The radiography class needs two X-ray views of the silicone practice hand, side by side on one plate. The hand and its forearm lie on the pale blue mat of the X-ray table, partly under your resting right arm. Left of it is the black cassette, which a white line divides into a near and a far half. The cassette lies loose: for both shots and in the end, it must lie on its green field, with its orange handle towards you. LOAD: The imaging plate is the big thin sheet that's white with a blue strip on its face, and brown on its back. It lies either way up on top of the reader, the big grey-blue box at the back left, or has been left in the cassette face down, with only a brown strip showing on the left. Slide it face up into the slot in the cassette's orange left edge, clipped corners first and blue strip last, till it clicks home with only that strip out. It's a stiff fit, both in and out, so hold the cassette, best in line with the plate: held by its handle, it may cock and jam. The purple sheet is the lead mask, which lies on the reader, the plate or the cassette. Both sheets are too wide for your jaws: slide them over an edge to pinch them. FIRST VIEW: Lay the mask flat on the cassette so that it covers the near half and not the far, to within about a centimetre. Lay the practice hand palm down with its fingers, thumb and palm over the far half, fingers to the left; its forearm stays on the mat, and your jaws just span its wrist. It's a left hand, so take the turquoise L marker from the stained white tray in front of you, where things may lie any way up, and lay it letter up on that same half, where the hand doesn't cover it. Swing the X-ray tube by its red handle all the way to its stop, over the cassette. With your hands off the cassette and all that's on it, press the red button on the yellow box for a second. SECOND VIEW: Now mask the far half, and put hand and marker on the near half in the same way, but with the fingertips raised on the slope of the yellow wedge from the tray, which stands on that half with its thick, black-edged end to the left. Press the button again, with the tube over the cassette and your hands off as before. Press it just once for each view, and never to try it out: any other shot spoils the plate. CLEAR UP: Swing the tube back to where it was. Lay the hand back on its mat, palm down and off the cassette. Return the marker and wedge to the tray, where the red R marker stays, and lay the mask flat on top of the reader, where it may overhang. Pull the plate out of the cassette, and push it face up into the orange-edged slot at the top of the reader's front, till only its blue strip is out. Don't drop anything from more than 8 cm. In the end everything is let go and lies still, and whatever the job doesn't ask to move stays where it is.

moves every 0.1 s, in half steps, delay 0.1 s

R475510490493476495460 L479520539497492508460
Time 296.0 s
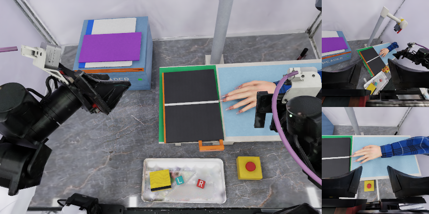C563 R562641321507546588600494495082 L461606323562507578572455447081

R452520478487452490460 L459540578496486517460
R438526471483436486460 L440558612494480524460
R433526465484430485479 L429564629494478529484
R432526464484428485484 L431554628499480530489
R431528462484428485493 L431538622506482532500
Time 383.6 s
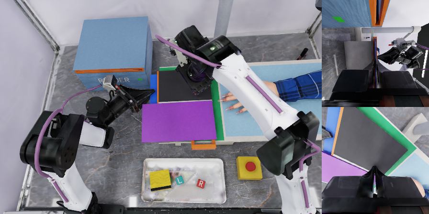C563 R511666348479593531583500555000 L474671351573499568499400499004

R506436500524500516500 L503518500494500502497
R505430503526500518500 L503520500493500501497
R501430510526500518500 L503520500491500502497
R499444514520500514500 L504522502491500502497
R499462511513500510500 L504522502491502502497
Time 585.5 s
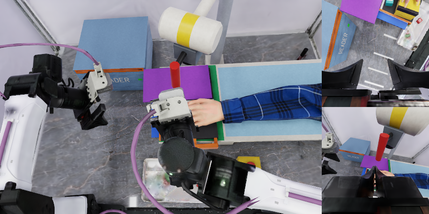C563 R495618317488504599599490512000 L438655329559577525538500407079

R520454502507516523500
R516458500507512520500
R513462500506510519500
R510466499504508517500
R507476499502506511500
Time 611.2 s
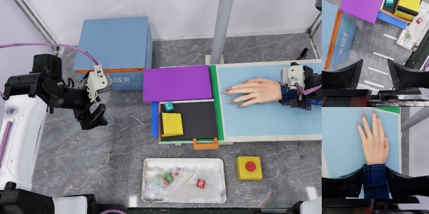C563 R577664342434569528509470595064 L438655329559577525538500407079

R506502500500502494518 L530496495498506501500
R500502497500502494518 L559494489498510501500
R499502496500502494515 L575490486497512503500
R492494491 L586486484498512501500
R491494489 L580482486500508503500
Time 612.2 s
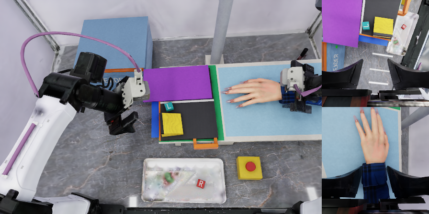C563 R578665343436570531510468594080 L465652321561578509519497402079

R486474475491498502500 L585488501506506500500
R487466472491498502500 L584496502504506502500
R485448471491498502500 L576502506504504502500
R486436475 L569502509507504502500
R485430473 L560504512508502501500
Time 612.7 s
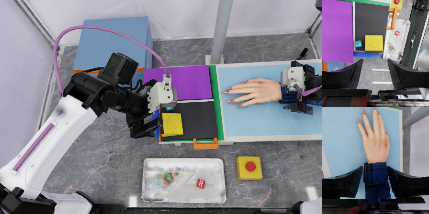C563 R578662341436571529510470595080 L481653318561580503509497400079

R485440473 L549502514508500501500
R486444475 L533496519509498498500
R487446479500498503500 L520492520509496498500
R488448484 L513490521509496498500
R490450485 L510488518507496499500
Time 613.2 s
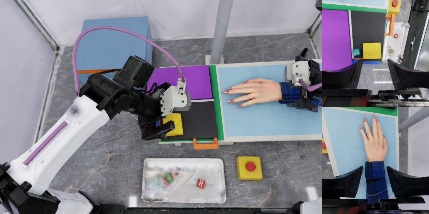C563 R578657340436571528510471595080 L485655317560580502507498400079

R491452487503498500500 L510488518507496499500
R491452487 L509490516506496498500
R491454487 L507492515504496499500
R491458487 L505498509
R490462488 L504498505
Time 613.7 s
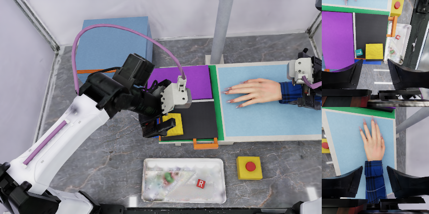C563 R578653340436571529510470595080 L486653320561579505509500400079

R488470486
R490476485
R490476488
R490476488
R491476489
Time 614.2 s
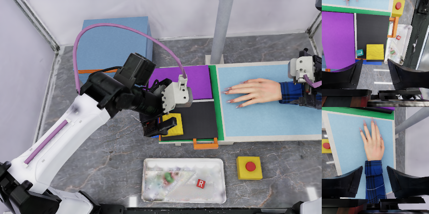C563 R578651339436571529510470595080 L486653320560579506509500400079

R492482491
R492490494
R493496498
R496500501
hold
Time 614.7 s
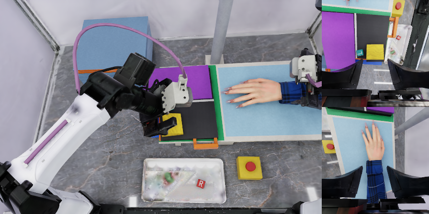C563 R577649338436571529510470595080 L486653320560579506509500400079

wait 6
L504512502502500499500
L508524501503500497500
L508524501
L503534497
L499530498
L497530497
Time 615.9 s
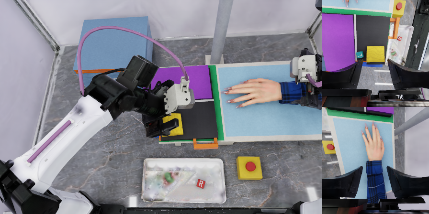C563 R577649338436571529510470595080 L488656320561579506509502400079

L495528494
L495524494
L493522492498498501500
L492520491
L492516491
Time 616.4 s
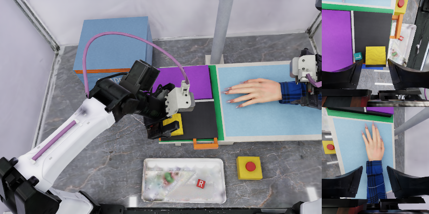C563 R577649338436571529510470595080 L488660320561579506509501400079

L492514491
L492508491
L493506492
L492506491
L492506491
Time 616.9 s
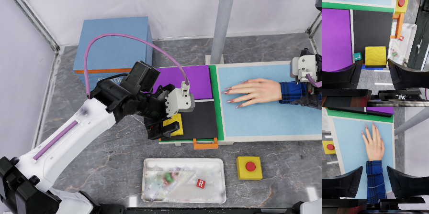C563 R577649338436571529510470595080 L488662320561579506509501400079

L493504492
L495502497
hold
hold
hold
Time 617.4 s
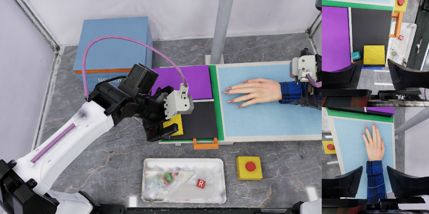C563 R577649338436571529510470595080 L487662319561579506509501400079

hold
hold
L500500500500500500476
L500500500500500500476
L500500500500500500483
L500500500500500500490
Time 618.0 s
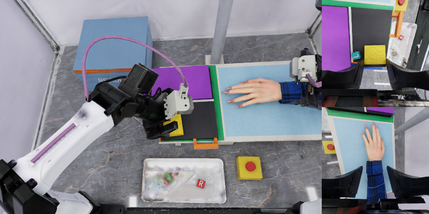C563 R577649338436571529510470595080 L487662319561579506509501400066

L500500500500500500490
L500500500500500500490
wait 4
L498458491
L496414483
L494416453500504497490
L497428429502506493490
L492468402500510494490
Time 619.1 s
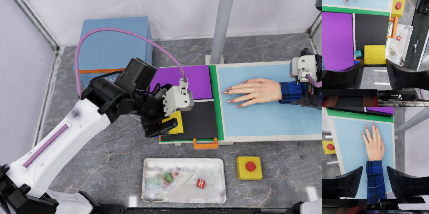C563 R577649338436571529510470595080 L487652316562578508508503400066

L481496395496508495490
L476510402496506495490
L474518412
L482532426499504496490
L490544440500506494490
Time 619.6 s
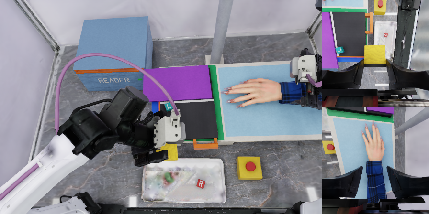C563 R577649338436571529510470595080 L482655293564577502502501400066

L497558450502506496490
L505570466502508496490
L512572477505508496490
L516576488505508496490
L520548499506506495490
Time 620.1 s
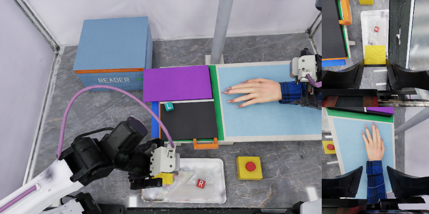C563 R577649338436571529510470595080 L479672284561579496496498400066

L522546510508502493490
L524550519509500492490
L520560520509498495490
L518566518507498496490
L522558523506498495490
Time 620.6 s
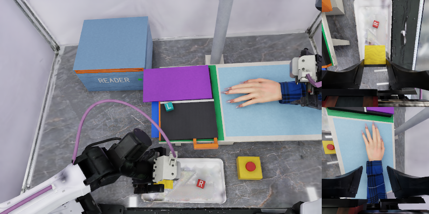C563 R577649338436571529510470595080 L479683284561579497496500400066

L524544522506498495490
L520538517505500496490
L516530513503500495490
L512530511
L509522508
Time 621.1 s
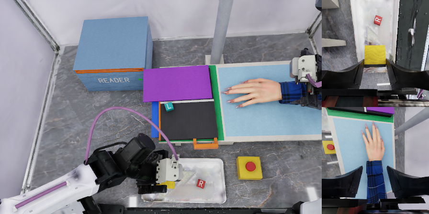C563 R577649338436571529510470595080 L480692285561579498496500400066

L512512505502502499490
L512506505
L511510506
L509516508
L508514506
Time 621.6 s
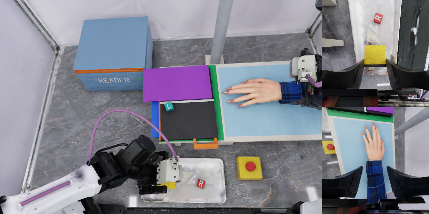C563 R577649338436571529510470595080 L480694285561579498496501400066

L507516505
L505514503
L505518503500500500490
L504516502
L507510505
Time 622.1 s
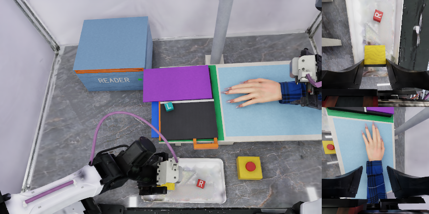C563 R577649338436571529510470595080 L479697285561580498496500400066

L507504505
L508502506
L507504505
L507504505
L505502503
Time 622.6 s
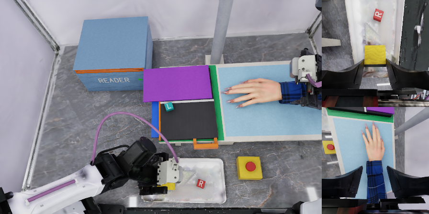C563 R577649338436571529510470595080 L480697285560580498496500400066

L504500505
L503498503
L503498503
hold
hold
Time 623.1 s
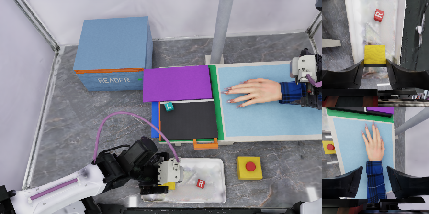C563 R577649338436571529510470595080 L480698286561580498497500400066

R463482518497522500462 L502498499500500500514
R426466537492544499462 L502496499500500500514
R386460542491560502472 L500496500500500500512
R374450540493572504500 L500498500
R378458533496582511500 L493478495497502503500
